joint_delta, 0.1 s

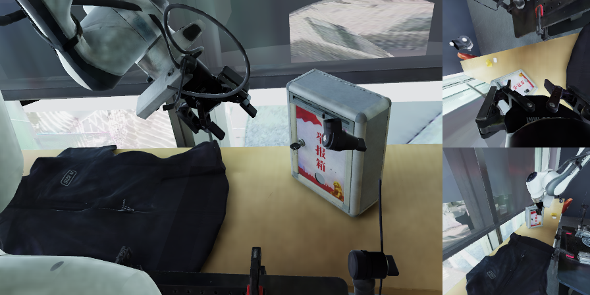R joints 3 12 4 -126 -46 119 43, 519 -82 295, -5 -62 -78, 10 77 -63, 88. Camera -120 -228 739, 77 23 -60, 18 -97 -14

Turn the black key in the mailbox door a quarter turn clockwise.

R545643487597376415598500
